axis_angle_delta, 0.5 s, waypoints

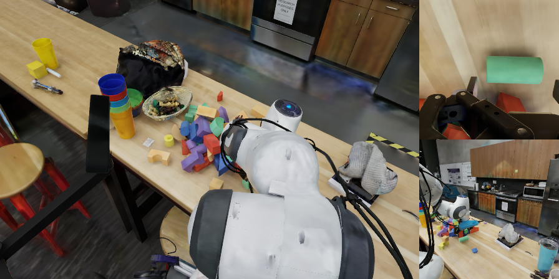R 415 108 58, 8 15 -99, -87 50 1, 88. Camera -195 1 877, 62 28 -74, 42 -91 1

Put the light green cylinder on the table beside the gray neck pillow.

position: -0.3 0.4 -2.7; rotation: 0.37 -0.93 -0.05 0.9
